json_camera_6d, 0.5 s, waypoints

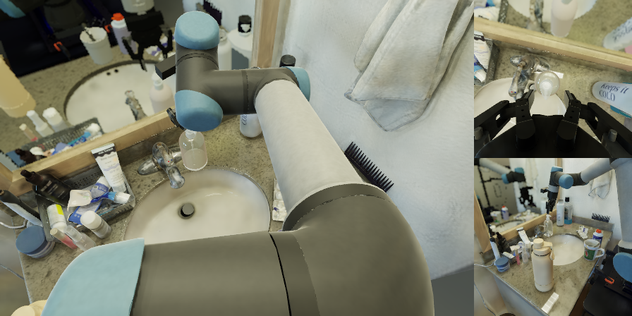R -112 -101 773, -16 40 90, 74 -56 37, 52. Camera 806, 2 -54 -84
{"arm": {"position": [-0.112, -0.101, 0.773], "rotation": [-0.654, -0.728, 0.207, 0.740, -0.558, 0.374], "gripper": 0.052}}

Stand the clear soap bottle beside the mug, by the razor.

{"arm": {"position": [-0.125, -0.075, 0.816], "rotation": [-0.648, -0.728, 0.222, 0.746, -0.550, 0.375], "gripper": 0.052}}
